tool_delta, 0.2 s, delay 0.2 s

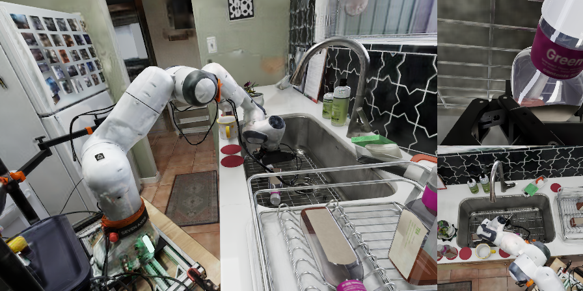R 170 614 1014, -7 84 54, -99 -1 -11, 60. Camera 675, -6 44 90, 99 13 0

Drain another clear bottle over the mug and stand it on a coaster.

R475501457500501500460
